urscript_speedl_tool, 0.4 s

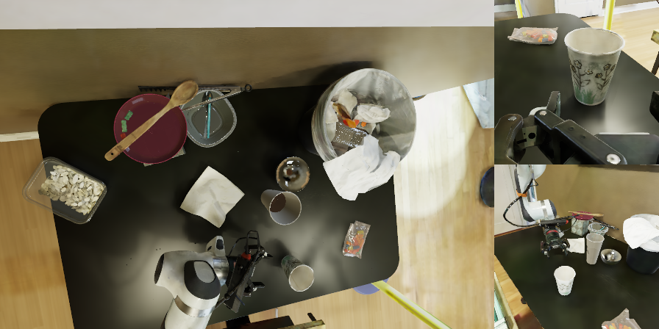R 220 731 -379, 90 34 -28, -29 1 -96, 88. Camera 840, 21 98 -5, 98 -21 0

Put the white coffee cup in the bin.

speedl(in_tool([-0.004, -0.004, 0.166, 0.01, -0.01, 0.00]), a=5)
rq_move(0)
